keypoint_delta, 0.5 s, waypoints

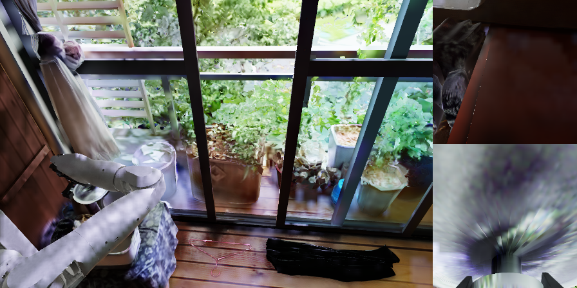R -659 1043 924, 13 94 31, -92 0 39, 39. L -1001 862 578, -1 100 -2, -100 -1 6, 89. Camera 1707, -4 67 74, 100 7 0

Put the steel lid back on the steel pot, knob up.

R573575537461499520534498489
